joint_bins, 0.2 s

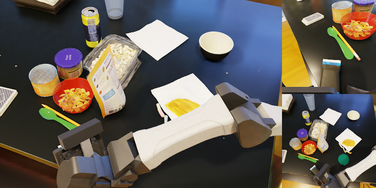R joints 34 157 137 -31 54 54, 579 247 15, 75 -47 -47, -58 -81 -12, 66. Camera 316 539 712, 19 -62 -76, -95 -30 0

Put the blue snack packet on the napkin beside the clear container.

128 127 127 129 133 128 104
